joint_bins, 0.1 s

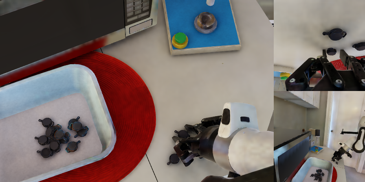R joints -66 65 25 -132 -40 208 -46, 498 -130 14, 58 28 -77, -44 90 -1, 37. Camera 162 90 954, 45 -14 -88, -31 -95 0

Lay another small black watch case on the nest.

127 128 129 128 129 128 126 108
